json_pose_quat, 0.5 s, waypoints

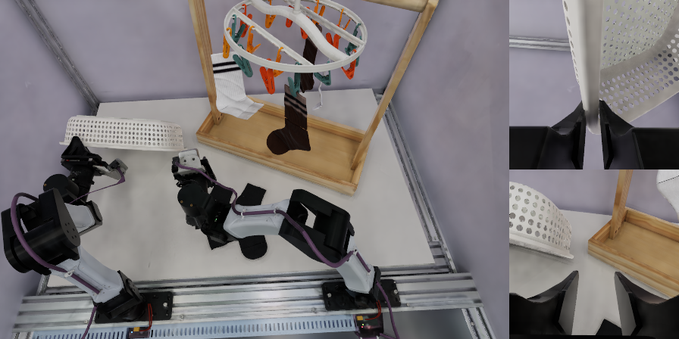R 342 123 188, 99 12 2, 12 -99 8, 40. L 422 462 195, 99 -8 11, 10 -2 -99, 13. Camera -126 -29 888, 52 -1 -85, -5 -100 -2
{"right": {"position": [0.342, 0.123, 0.188], "rotation": [0.015, -0.698, -0.070, -0.713], "gripper": 0.040}, "left": {"position": [0.422, 0.462, 0.195], "rotation": [0.502, -0.456, 0.489, -0.549], "gripper": 0.013}}

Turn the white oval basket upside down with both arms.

{"right": {"rotation": [0.014, -0.698, -0.069, -0.712]}, "left": {"position": [0.397, 0.465, 0.169], "rotation": [0.479, -0.472, 0.513, -0.534], "gripper": 0.011}}
